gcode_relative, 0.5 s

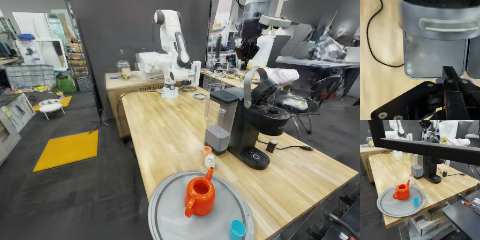R 672 122 418, -1 2 -100, -6 100 2, 0. Camera 204 675 531, 77 -40 -50, -45 -89 1

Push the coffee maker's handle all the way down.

G91 G1 X-0.6 Y-0.5 Z1.4 A0.1 B-0.1 C0.0 S0.0
